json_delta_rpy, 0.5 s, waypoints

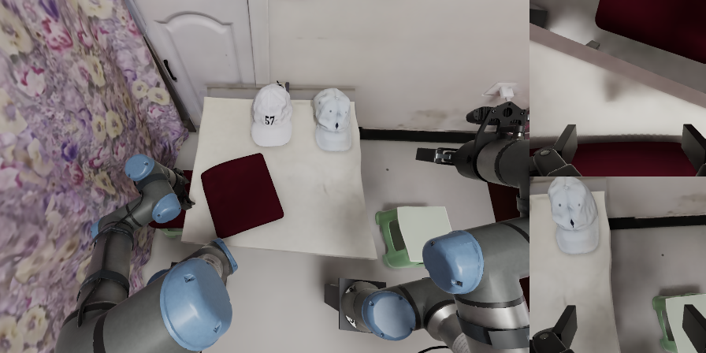R 374 -366 916, 48 1 -87, -2 -100 -2, 88. L 332 347 553, 6 -13 -99, 91 41 0, 88. Camera 81 -3 1485, 34 7 -94, 9 -100 -4

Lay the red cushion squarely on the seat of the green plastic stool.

{"left": {"position": {"x": 12.2, "y": -36.9, "z": -41.4}, "rotation": {"roll": -0.6, "pitch": 0.0, "yaw": -0.6}}}
